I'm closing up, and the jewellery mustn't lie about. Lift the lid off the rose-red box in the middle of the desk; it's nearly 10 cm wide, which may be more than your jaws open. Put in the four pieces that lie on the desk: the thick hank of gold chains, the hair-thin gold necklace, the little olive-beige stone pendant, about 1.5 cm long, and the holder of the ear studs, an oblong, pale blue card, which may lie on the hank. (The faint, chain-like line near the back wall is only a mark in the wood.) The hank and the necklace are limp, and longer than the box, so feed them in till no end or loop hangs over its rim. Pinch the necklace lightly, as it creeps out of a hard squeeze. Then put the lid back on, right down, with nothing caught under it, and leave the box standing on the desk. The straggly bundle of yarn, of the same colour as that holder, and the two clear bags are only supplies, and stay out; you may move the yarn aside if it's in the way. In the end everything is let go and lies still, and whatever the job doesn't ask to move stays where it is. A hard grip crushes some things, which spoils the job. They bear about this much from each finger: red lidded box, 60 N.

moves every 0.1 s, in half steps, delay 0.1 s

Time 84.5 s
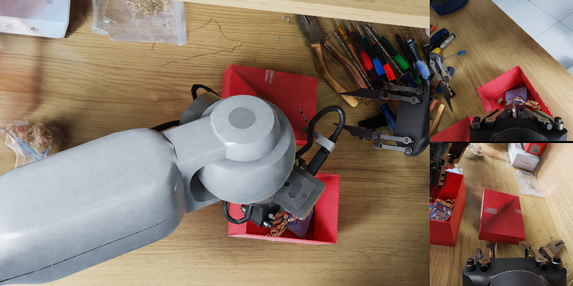C571 R594706308432568529508468594042e657647195 L578705273553584493450525417011e458652244

L500518498
L500518496e510512481
L500518496e509514479
L501514496
L500508500
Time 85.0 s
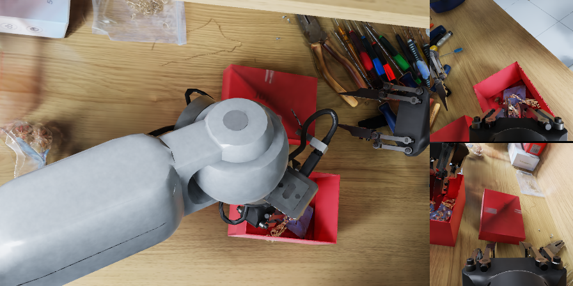C571 R594706308432568529508468594042e657647195 L578709273554584492449525417019e459654242

L500504500
L500504498
L500504498
hold
hold
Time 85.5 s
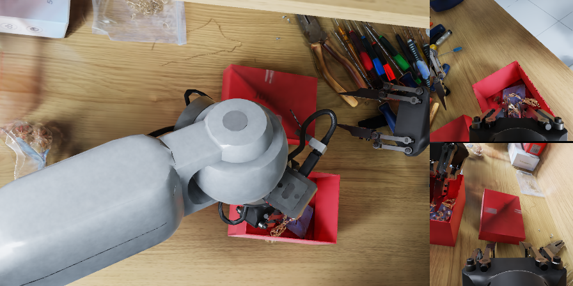C571 R594706308432568529508468594042e657647195 L578710273553584492449524417019e459654241

hold
hold
hold
hold
hold
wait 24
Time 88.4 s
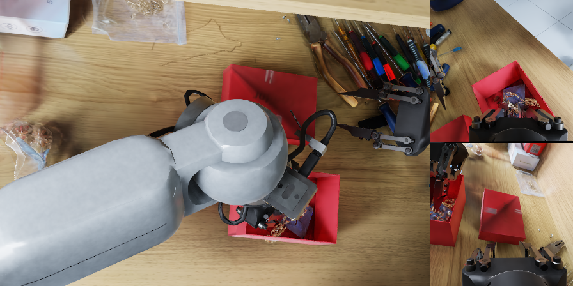C571 R594706308432568529508468594042e657647195 L578710273553584492449524417019e459654241

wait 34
L496468500498494500500
L492434501498486498500
L484408520497482494500
L472406534495480495500
L464438555498480496514
L463470561500484496514e485494494
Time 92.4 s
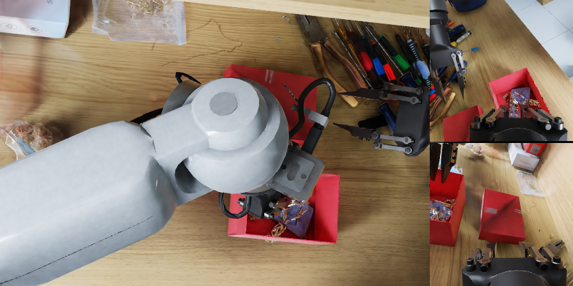C571 R594706308432568529508468594042e657647195 L573694277555583496462521410021e456652241

L459486563498486498510e487494494
L457500562496486499513
L457510564496484499511
L457516564496484499507
L461526557496486499512
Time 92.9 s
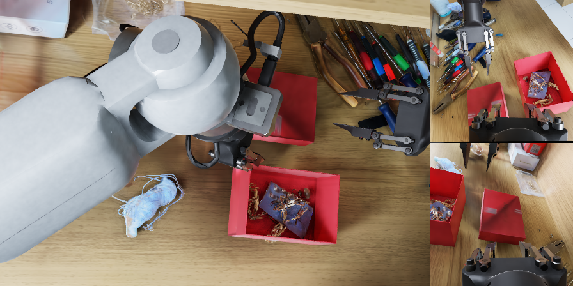C571 R594706308432568529508468594042e657647195 L564692292557582501475519405042e452651240

L460534555496486499510
L464538549496486499507
L476526533498490498500
L481520525498492498510
L483518524498494498510
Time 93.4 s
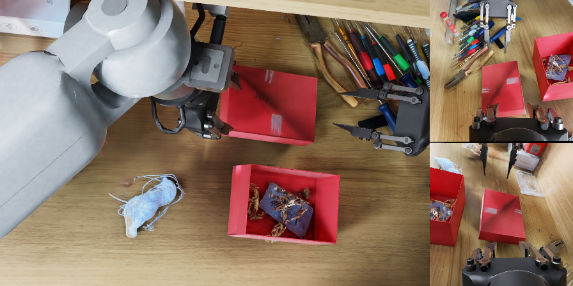C571 R594706308432568529508468594042e657647195 L556699304558581505485517403054e451651238

L481520525498494500507
L484516520498494500500
L490510517
L494508513500496498500
L494506513
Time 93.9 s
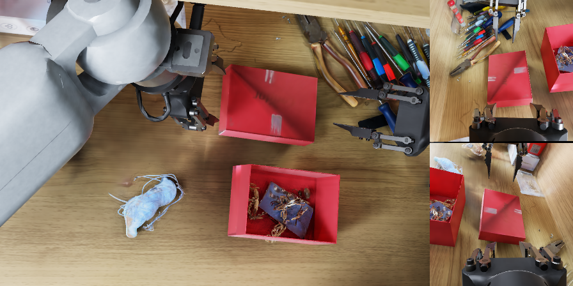C571 R594706308432568529508468594042e657647195 L553703309558581507489516402062e451651238

L493508511498496498500
L493508511
L493506511
L497502506
L499498506
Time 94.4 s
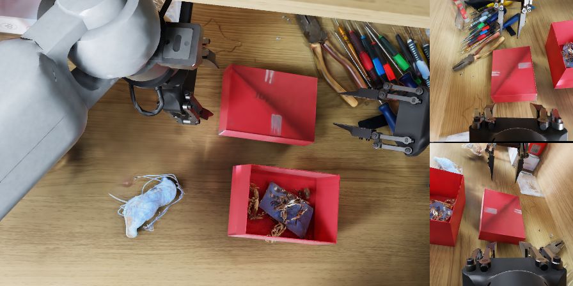C571 R594706308432568529508468594042e657647195 L551705311559581507491515402062e452651238

L500496504
L500496504
L500498502
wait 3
R492516499502500500465 L508514501
R484530500502500500465 L516530500
R475542495498500500475 L520542496
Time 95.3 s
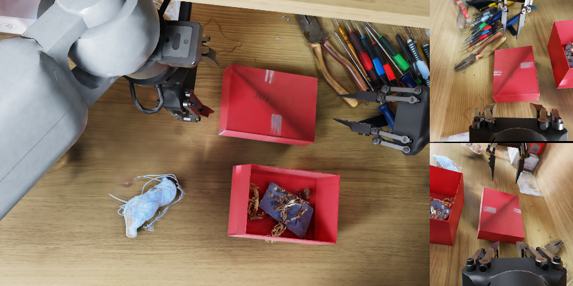C571 R594707309433568530508467594024e656647195 L552707312559580508492516402062e452651238

R476542499498500500493 L517544494500498502500
R478526501e468524502 L515530494
R484512500e468522500 L515516492
R482500504 L514506496
R483498506 L514504496
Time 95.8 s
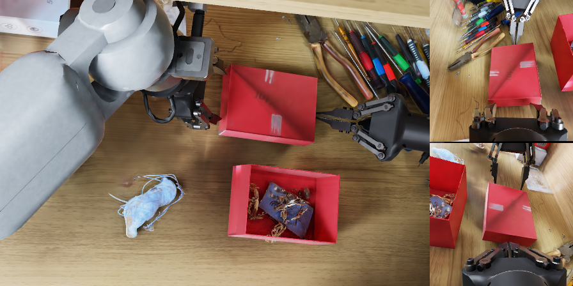C571 R589714308433568529508468594006e651651195 L556713311559580509493516402062e456654237

R488480503 L508486499e512508497
R490462501 L506468497500500498500e507506495
R493430495506498499500e506492485 L509434491503502494500
R494408487508498497500e515484478 L510412485505502493500
R494404465508498497500 L510410463507502495500
